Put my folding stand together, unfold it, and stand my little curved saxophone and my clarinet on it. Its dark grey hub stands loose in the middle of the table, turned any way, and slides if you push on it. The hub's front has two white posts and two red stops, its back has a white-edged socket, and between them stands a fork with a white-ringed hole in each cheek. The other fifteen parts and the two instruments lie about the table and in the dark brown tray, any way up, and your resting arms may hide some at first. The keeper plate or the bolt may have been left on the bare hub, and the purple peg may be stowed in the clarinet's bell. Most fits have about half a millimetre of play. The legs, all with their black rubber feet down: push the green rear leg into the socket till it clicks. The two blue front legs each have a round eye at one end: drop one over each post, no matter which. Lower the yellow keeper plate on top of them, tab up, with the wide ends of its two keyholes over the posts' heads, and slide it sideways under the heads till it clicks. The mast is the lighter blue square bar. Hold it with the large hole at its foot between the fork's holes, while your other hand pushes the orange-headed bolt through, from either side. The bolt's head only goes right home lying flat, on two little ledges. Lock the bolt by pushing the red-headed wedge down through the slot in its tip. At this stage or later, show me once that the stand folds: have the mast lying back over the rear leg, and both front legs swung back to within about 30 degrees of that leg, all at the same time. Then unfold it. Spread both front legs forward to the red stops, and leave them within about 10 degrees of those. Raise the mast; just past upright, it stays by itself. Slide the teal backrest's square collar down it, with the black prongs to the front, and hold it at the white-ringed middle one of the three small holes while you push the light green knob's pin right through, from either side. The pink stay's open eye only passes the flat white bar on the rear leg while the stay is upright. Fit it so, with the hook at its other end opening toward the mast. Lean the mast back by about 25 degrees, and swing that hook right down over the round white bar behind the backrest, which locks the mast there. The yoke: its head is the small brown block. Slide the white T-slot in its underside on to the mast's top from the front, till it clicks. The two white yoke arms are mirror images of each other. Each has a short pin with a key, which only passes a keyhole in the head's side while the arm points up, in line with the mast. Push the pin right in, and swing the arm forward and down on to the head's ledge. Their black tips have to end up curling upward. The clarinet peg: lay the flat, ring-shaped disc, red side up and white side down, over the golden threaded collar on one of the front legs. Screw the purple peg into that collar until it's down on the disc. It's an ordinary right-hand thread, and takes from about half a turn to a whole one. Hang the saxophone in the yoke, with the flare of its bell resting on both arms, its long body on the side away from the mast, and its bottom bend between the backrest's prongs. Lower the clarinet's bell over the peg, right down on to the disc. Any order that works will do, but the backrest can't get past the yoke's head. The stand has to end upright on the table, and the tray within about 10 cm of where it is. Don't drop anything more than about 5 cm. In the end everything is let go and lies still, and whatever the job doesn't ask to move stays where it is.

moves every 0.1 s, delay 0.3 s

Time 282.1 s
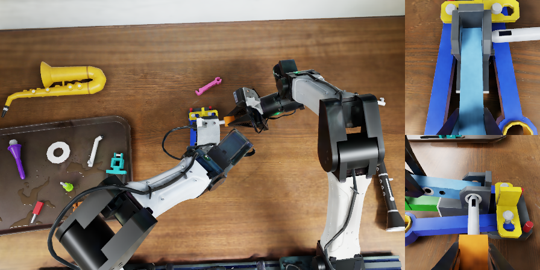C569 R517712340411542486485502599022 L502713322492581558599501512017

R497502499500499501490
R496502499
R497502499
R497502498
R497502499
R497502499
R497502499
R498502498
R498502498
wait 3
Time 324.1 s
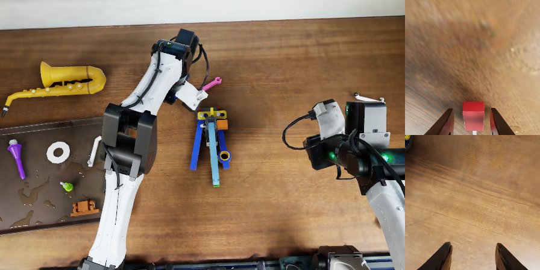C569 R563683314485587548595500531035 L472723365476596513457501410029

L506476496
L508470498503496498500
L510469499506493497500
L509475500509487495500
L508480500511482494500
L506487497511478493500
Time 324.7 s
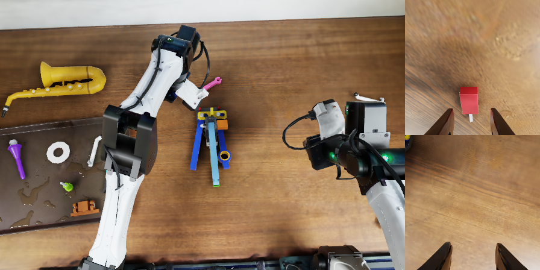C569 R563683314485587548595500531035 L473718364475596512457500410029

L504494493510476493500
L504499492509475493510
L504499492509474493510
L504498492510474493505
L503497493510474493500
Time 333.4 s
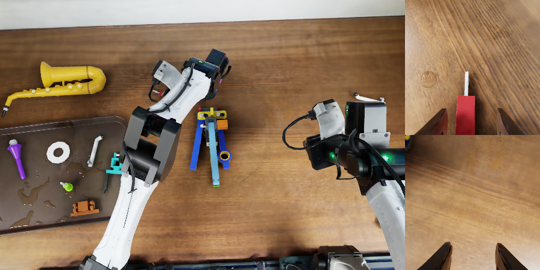C569 R563683314485587548595500531035 L472720367437571532543497590038

L500503498
L501502499
hold
hold
L501499500500500499468
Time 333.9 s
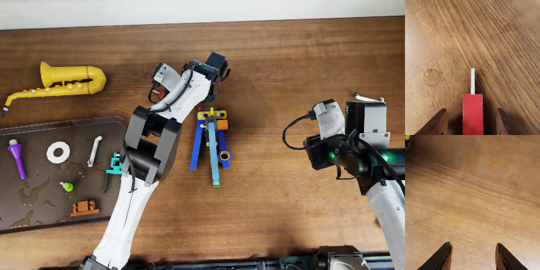C569 R563683314485587548595500531035 L471723366437571531543500590038

L501499500500500499468
L501500499500500499487
L501500499500500499493
L501500499500500499493
L501500499500500499493
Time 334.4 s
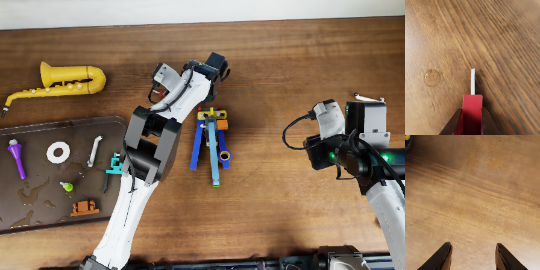C569 R563683314485587548595500531035 L471723366436571531543499590014

hold
hold
hold
hold
L500489499
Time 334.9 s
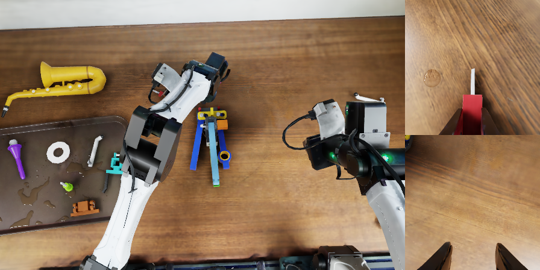C569 R563683314485587548595500531035 L471723366436571531543499590014

L500477500500500500490
L501477499499498494490
L502477502500496488490
L505478503501494481490
L506478502501492477490
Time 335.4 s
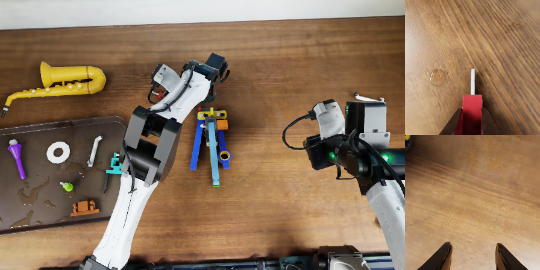C569 R563683314485587548595500531035 L471722364436571529543503590014

L510478499500491476490
L513479495499490476490
L516479494499489475490
L519478493499489474490
L522477492498488474490
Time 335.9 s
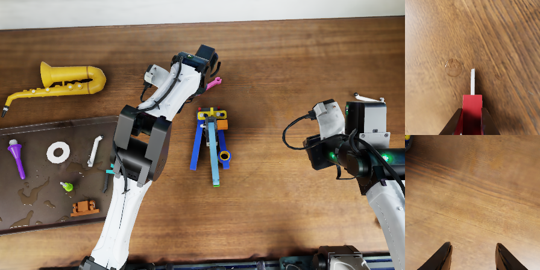C569 R563683314485587548595500531035 L471721361450585518537502593014

L524476489497489474490
L525474489498488475490
L526472489498488475490
L525471487497488476490
L523471486496487476490
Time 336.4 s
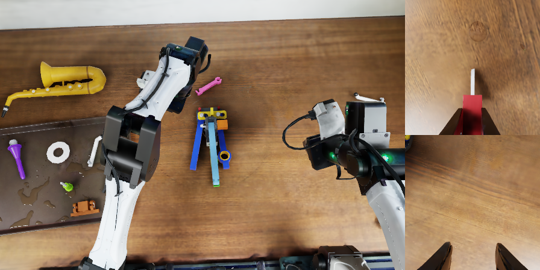C569 R563683314485587548595500531035 L477719355475597506526501596014

L522471486495487477490
L523470486495487477490
L523469487495488477490
L524468487495488477490
L523468489495488477490
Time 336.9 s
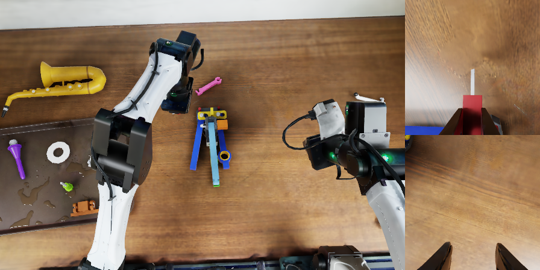C569 R563683314485587548595500531035 L485713349503600496514504599014

L522468489494487477490
L521468491494487476490
L519468493494488476490
L518468495494488476490
L517468497494489476490
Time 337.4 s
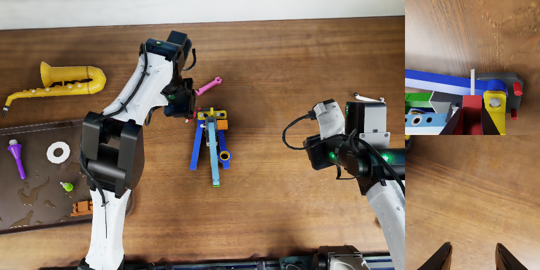C569 R563683314485587548595500531035 L493708342531594487504513599014

L515470499494489477490
L512470500494489477490
L509478501495492482490
L507483502497494487490
L506486503500496492490
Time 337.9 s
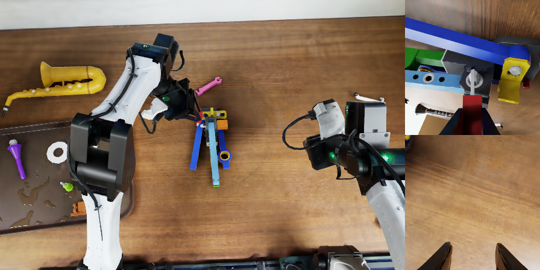C569 R563683314485587548595500531035 L498703339557581483496523597014

L504490503500497495490
L502492504501497497490
L501494505501497498490
L500496504501497499490
L500494504501497499490
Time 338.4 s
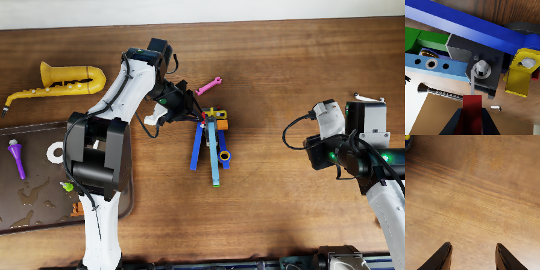C569 R563683314485587548595500531035 L500702338567572483495528596014

L500492504
L500490505
L500489505
L500489505
L500489505
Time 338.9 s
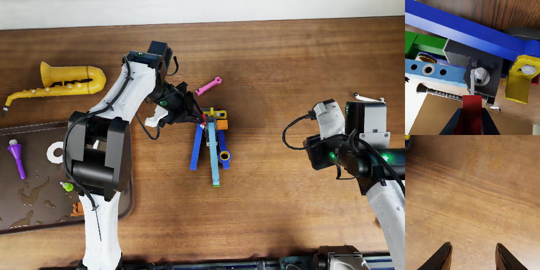C569 R563683314485587548595500531035 L501704338568572483494528596014

L500490505
L500490505
L500491504
L500493504
L500496503
L501497503
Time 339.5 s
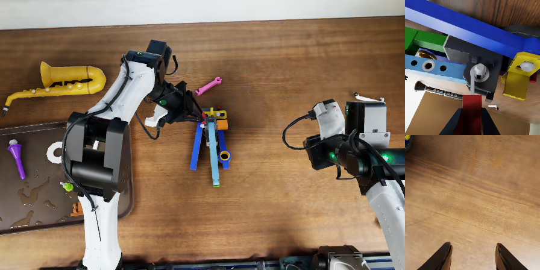C569 R563683314485587548595500531035 L500703338568571484492529595014

L501497503
L501498502
hold
hold
hold
